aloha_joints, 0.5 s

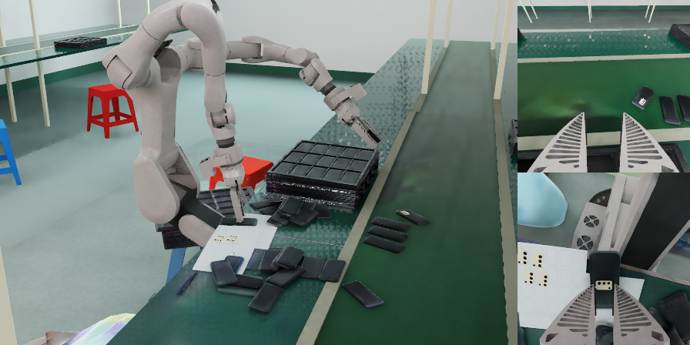R joints 52 -2 -155 -142 -1 -13 19, 319 -83 29, 17 5 -98, -27 96 0, 30. L joints -2 80 88 -110 -112 37 35, 675 336 194, 71 -4 -70, -6 -100 0, 60. Camera 953 -1671 799, -32 88 -34, 94 34 0
[-0.027, 1.396, 1.543, -1.925, -1.955, 0.647, 0.604, 0.50, 0.911, -0.036, -2.697, -2.481, -0.020, -0.219, 0.330, 0.25]

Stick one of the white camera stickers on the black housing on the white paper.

[-0.027, 1.396, 1.543, -1.925, -1.955, 0.647, 0.604, 0.50, 0.892, -0.031, -2.700, -2.448, -0.023, -0.205, 0.329, 0.14]
